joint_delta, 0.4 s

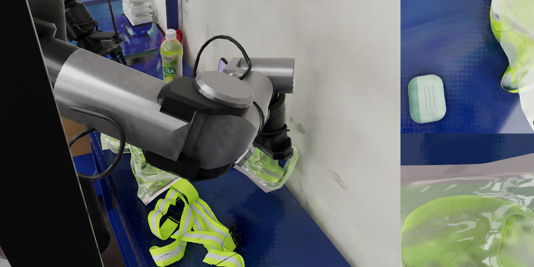R joints -66 -54 69 -86 113 -64 -54, 473 -177 96, 24 6 -97, -27 96 -1, 62. L joints 30 40 15 -137 -108 -72 -43, 218 241 124, 35 -49 -80, -81 -59 0, 100. Camera 37 -740 789, 31 68 -66, 91 -41 0

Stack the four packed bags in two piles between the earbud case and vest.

R500500500500500500500459 L518487573509564462556501
